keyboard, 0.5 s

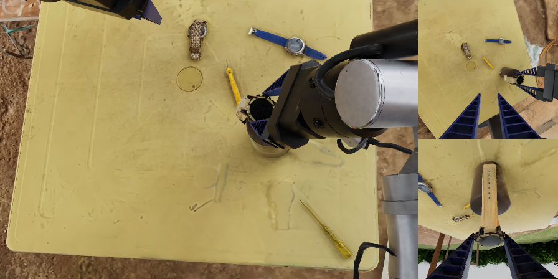R -52 705 222, -50 84 21, -40 0 -92, 49. L -187 549 310, 30 94 14, 89 -22 -41, 31. Camera 855, -18 95 24, 98 19 0

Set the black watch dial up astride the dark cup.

R> d9 f24 s3 k4 l10 x17
